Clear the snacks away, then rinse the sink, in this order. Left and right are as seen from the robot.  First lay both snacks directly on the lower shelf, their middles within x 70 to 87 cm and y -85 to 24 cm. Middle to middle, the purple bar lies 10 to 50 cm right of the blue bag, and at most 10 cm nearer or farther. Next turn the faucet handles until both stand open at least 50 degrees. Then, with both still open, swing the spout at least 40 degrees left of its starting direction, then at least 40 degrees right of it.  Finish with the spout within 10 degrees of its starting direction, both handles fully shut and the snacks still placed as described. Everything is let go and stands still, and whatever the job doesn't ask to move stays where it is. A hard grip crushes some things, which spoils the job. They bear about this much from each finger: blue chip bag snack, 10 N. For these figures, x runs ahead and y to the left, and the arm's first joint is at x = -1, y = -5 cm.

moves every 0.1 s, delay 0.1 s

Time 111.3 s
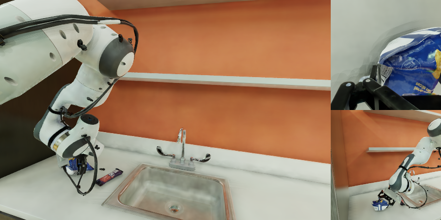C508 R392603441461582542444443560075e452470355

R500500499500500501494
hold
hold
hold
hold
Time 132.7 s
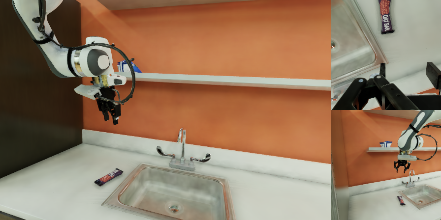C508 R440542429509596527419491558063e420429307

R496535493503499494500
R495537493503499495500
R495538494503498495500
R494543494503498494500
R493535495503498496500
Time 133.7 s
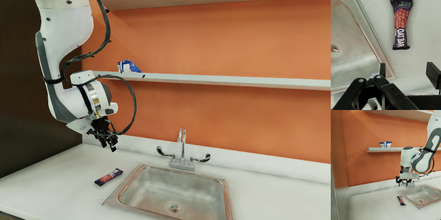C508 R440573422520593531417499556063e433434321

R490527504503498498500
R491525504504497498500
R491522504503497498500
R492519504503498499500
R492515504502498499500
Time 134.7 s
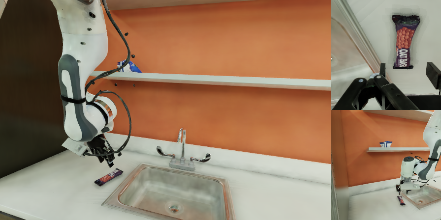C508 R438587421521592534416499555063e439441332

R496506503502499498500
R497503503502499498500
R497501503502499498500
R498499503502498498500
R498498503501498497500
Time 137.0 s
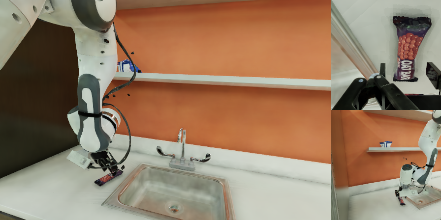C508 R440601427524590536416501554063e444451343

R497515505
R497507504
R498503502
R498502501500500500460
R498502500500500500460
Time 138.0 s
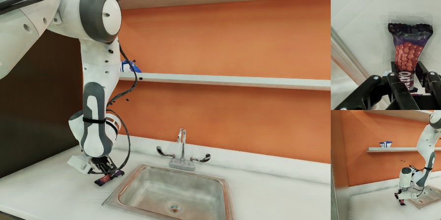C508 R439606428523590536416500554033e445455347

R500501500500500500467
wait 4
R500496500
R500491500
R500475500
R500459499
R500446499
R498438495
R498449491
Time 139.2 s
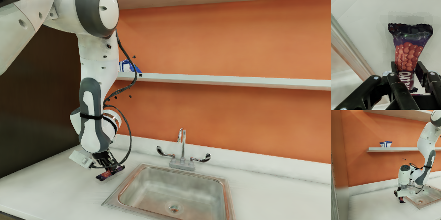C508 R440598431524590536417500555033e444452344

R498464487
R498479485
R498488486498498502490
R497490488498498503490
R498490491499499503490
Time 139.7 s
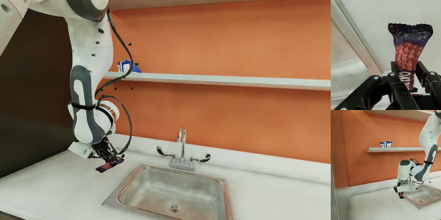C508 R440591430524590536416501555033e441446338

R499489493
R499491495
R499494497
R498497499
hold
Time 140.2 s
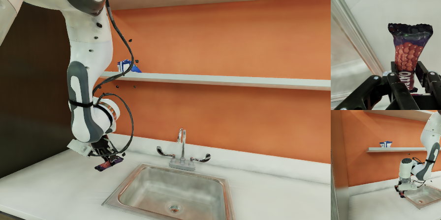C508 R440588428523591536416500554033e441444336

R500502501
R500502502
R501502502
R501502502
R501502502
R501502502
R500502502
R500502502
R502495502
R504487501
R508467501
R511446500
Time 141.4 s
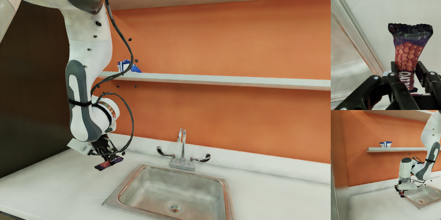C508 R440587428522591535416499555033e439442333

R514428496
R516418490
R516415484500498497490
R516416481500498496490
R516418479499499495490
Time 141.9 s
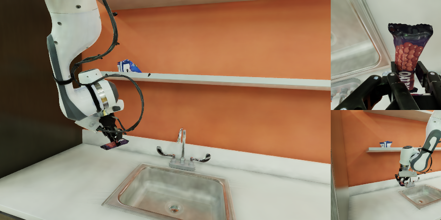C508 R446560432519591537416495554033e431434318

R517419478498499495490
R515420479498499495490
R513421482498499496490
R511421484498500497490
R511421488
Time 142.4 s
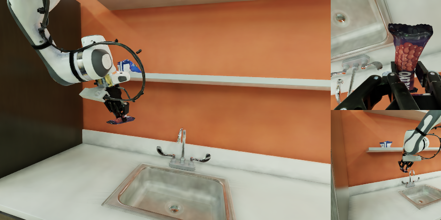C508 R453534428522590537416498554033e417429301

R511420491
R511421493
R510422494
R510422495
R510423495
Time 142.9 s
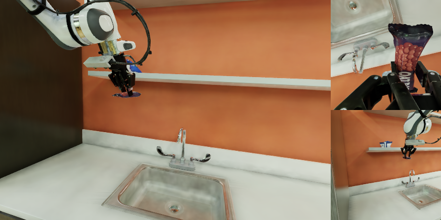C508 R460501426524590537416500554033e410428289

R510423496498499502490
R512428500498499502490
R514433504497499502490
R518444512497499502490
R522454520497500502490
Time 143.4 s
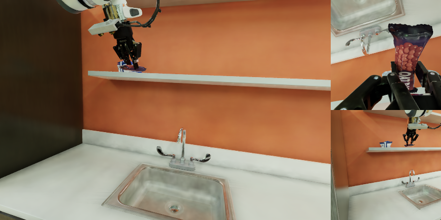C508 R465474425524590537416500554033e411428289

R528468530497500502490
R532479537497500501490
R528489532496500501490
R530497535496501500490
R530501537496501499490
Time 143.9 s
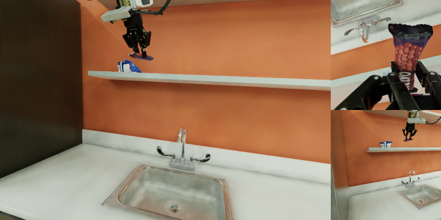C508 R472465434521590538415498553033e418428298

R530502538496501499490
R530505540497501499490
R531507542497502499490
R532509543497502499490
R525507534497503500490
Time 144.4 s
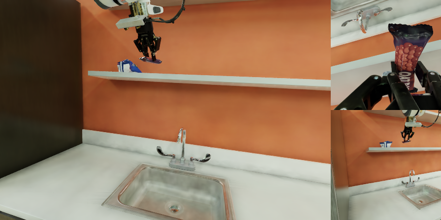C508 R483467449521590538414499551033e429431312

R525508535497503500490
R525508536497503500490
R525508537498504499490
R521507533498504499490
R517510529498504500490
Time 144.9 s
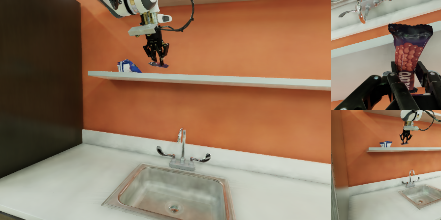C508 R491470460521590537414499551033e438437324

R514511524498504500490
R512511520498504499490
R511511517497504499490
R509509513497504499490
R506509509497504499490
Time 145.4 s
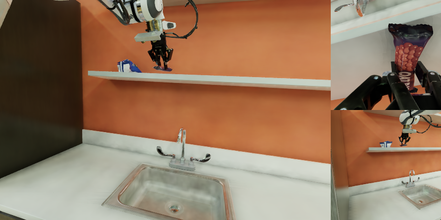C508 R495474467520590538414498551033e443442332

R505510505498504499490
R503512502498504499490
R503512501498504498490
R503512501498504498490
R502511501498504498490
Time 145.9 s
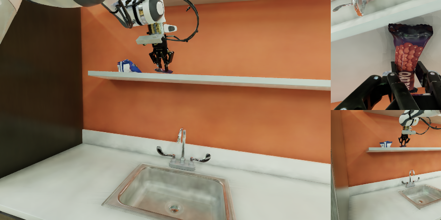C508 R496476469520591537414498551033e444444334

R502509501498504498490
R502507500498504498490
R502506500499503498490
R502506500499503498490
R502506500499503497490
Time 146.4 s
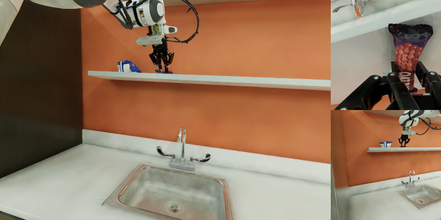C508 R496477469520591536414498551033e444444334

R501505500499503498490
R500504501
R500502501
hold
hold
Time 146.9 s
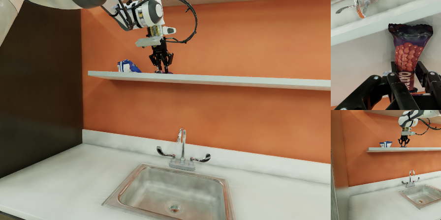C508 R496478469522591535416500554033e444444334

hold
R501501500500500500527
R501501500500500500527
R501501500500500500527
R501500499500500500519
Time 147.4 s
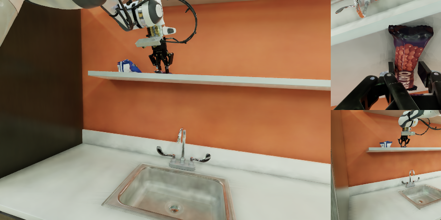C508 R496478469522591535416500554049e444444334

R501500499500500500510
hold
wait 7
R498493497
R497487495
R492477482
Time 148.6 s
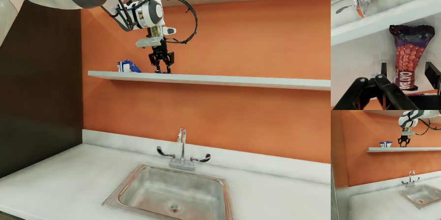C508 R496478469522591535416500554060e443443333

R488468469
R484472455
R480481445
R478490440497498502500
R480497451497498501500
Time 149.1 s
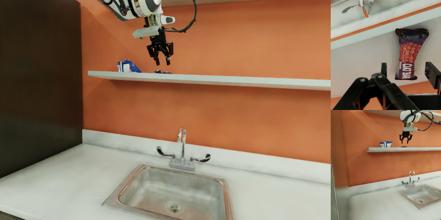C508 R494468458524590536416500555060e438438325

R481504452
R481510453
R483512457501497501500
R485520459502497500460
R485528461503497500460
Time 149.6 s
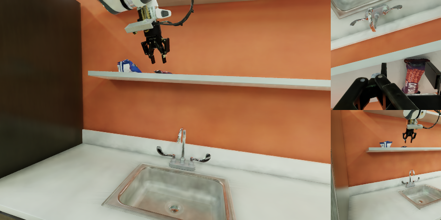C508 R490470444524590535416501555057e430431311

R487526469502498500460
R489533476503498499460
R491536484503497499463
R492542489504497499472
R493545494504497499482
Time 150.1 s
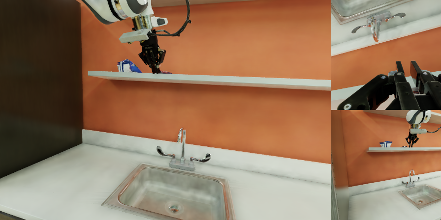C508 R488484436526589538416501554008e423429303

R495545497504497499491
R496544499504498499500
R496531500503498499500
R497530503503498499500
R498531507503498499500
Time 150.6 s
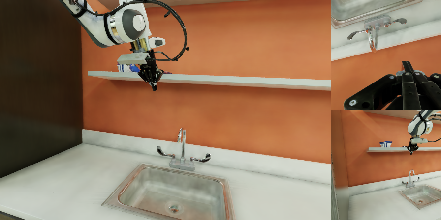C508 R487501435526587541415501553000e422428302

R500537511
R500531511
R502534515
R503535518
R503539521502500499500
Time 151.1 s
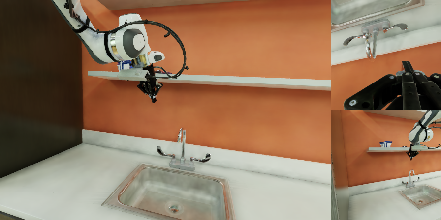C508 R488516436526586543415500552000e426429306

R502532519
R503533521
R504534522
R505537524
R504531522
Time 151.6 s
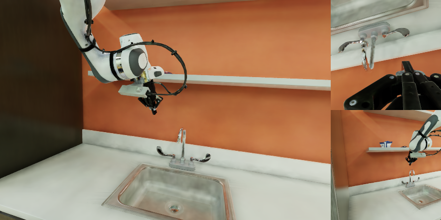C508 R488531440527586544415501552000e433432313

R506533524
R508533526
R509533527
R508529527
R507525527
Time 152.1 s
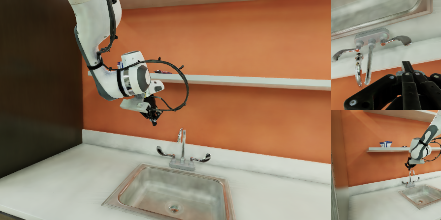C508 R489545443527586544415500552000e439436321

R507520526
R506515524
R506512522
R506509520
R506507519
